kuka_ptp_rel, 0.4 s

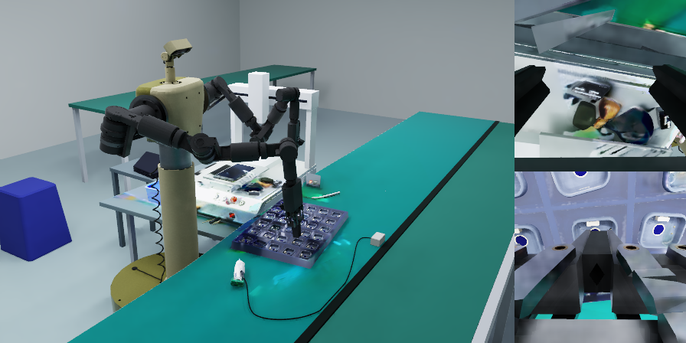R joints -18 93 52 -27 36 87 -149, 599 -185 58, 12 5 -99, 19 98 8, 0. L joints -126 -78 111 -112 -34 140 -38, 406 427 118, -1 0 -100, 1 -100 0, 78. Camera 984 -1679 859, -32 88 -34, 94 34 0

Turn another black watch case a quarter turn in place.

R: PTP_REL {A1 -0.27, A2 -0.31, A3 0.85, A4 -0.54, A5 -0.64, A6 0.22, A7 45.19}
